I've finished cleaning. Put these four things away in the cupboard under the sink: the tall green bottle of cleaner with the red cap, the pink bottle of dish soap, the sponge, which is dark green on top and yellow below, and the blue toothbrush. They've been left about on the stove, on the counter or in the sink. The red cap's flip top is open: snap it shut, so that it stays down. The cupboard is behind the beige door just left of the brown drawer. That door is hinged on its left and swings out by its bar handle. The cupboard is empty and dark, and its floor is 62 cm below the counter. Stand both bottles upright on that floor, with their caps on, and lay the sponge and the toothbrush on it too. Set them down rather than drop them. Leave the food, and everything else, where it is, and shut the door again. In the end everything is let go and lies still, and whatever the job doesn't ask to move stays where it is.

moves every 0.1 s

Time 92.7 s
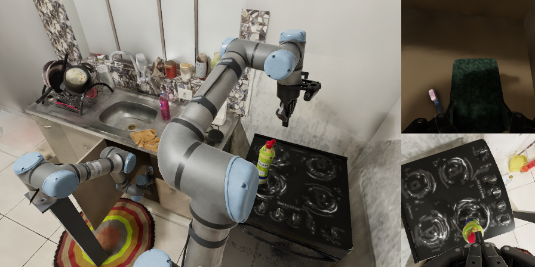C542 R577641419513598488435500424000 L404894552513578562598500479065

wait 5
L501500500
L501501501
L501502502
L502502502
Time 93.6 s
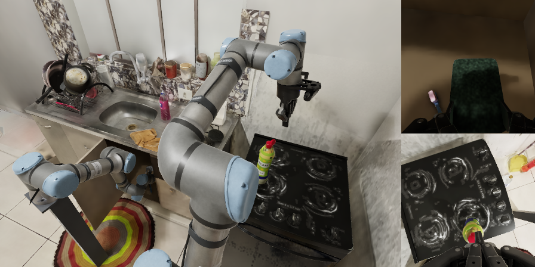C542 R577641419513598488435500424000 L405895553514578561598500479065

L502503502
L502503502
L502503502499500500490
L503503502
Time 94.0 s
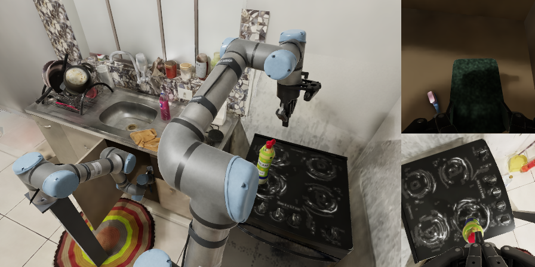C542 R577641419513598488435500424000 L405895554513578561598500479065

L503503502
L503503502
L502502502
L502502501499501500490
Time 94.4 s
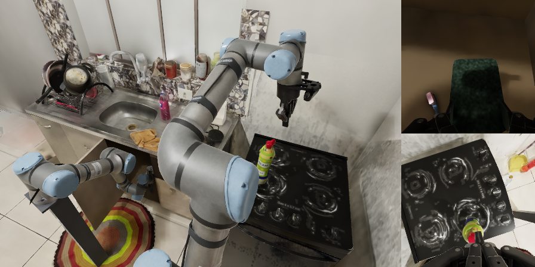C542 R577641419513598488435500424000 L405896554513578561598500479065

L502503501
L502503501
L502503502
L502504502
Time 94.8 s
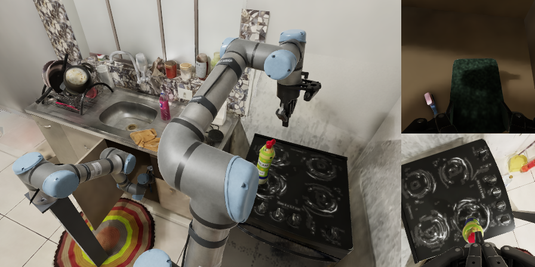C542 R577641419513598488435500424000 L406896555514579560598500478065

L502504502
L501504502
L501504502
L502503502
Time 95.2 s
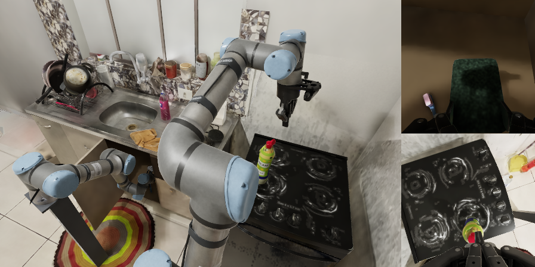C542 R577641419513598488435500424000 L406897555514579560598500478065

L502503502
L502503502500501500490
L502503501
L502504501
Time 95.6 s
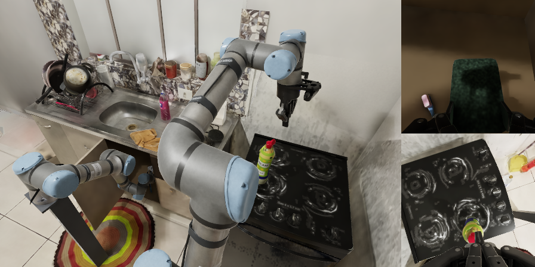C542 R577641419513598488435500424000 L407898556514579560597500478065

L501504501
L501504502
L501504502499501501490
L501504502
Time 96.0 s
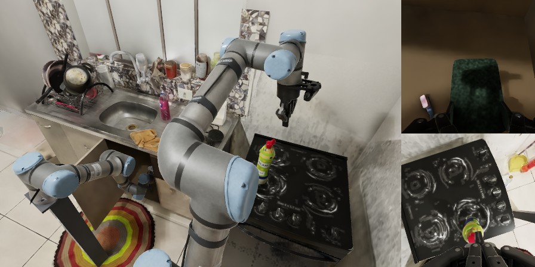C542 R577641419513598488435500424000 L407899556514579560597500477065

L501504502
L501503502
L501503502
L502503502
